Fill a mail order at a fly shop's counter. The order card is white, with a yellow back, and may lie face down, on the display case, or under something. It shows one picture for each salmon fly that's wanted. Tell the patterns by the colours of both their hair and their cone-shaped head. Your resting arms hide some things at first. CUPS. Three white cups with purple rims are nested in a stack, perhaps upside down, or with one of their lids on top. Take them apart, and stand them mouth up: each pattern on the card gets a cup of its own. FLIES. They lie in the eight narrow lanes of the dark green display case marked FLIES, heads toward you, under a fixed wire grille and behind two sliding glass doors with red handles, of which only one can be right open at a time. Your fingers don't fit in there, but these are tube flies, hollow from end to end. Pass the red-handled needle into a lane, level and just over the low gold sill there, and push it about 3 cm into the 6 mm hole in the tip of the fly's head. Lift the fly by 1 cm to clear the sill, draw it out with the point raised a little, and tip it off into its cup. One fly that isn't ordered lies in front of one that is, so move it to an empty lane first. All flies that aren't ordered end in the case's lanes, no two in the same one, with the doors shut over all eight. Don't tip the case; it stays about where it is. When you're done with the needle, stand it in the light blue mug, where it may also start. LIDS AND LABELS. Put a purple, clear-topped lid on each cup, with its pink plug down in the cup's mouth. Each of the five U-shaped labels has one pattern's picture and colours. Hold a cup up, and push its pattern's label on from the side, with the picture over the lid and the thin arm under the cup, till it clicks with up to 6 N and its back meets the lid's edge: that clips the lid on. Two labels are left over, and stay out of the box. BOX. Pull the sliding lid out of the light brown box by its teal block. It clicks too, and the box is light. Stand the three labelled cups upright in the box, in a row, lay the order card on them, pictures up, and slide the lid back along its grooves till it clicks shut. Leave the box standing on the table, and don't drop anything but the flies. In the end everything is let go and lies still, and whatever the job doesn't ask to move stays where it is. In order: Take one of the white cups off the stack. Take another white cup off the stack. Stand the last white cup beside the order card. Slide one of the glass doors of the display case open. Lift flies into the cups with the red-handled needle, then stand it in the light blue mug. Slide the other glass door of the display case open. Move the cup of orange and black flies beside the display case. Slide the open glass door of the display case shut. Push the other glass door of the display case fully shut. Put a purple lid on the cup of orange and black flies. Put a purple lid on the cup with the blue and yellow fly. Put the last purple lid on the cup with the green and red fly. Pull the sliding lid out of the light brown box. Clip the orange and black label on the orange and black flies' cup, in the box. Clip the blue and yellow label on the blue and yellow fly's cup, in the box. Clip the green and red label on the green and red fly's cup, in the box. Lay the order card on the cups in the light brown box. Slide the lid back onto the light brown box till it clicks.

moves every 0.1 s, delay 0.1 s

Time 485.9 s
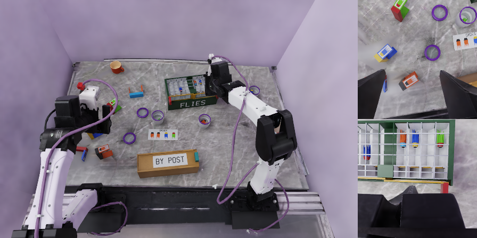C560 R536705412485567573599505516000 L430685353510564577599503485084

R528515499494503493500
R528514498494503493500
R528514498494503493500
R528514498494504493500
R525514498494504493500
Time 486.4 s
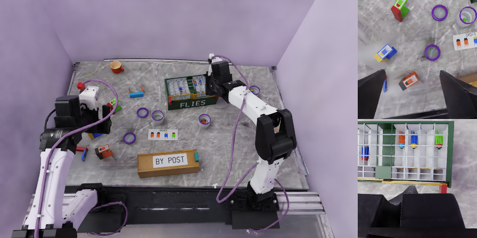C560 R538706413485567573599504516000 L430685353510564577599503485084

R518513495494503494500
R509510494496501495500
R505505495497501497500
R503502497
hold
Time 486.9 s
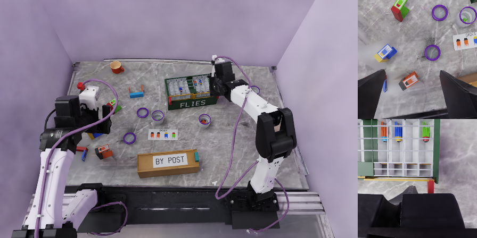C560 R543709413490571569599500514000 L430685353510564577599503485084

hold
R499498501
R499498501
R498498501
R498498501
R498498501
R499498501
R499498501
R499498501
R499499501
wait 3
R500508501
R501514501
R501519501
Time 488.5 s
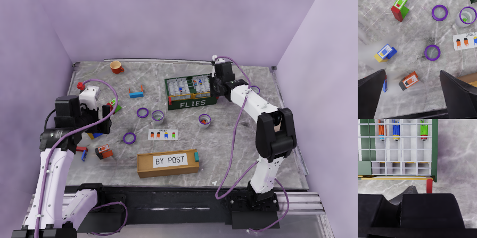C560 R543709413491571569599499513000 L430685353510564577599503485084

R502522499
R503527496
R504527496
R504525496
R504524496
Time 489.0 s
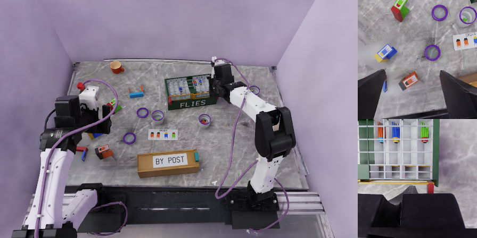C560 R543712414491570571599499513000 L430685353510564577599503485084

R505524496
R505524496
R505523496
R504520495
R504517495
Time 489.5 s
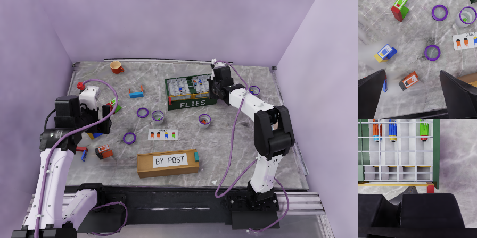C560 R543715414491570571599499513000 L430685353510564577599503485084

R504515495
R504514495
R504514495
R503513495
R501509496
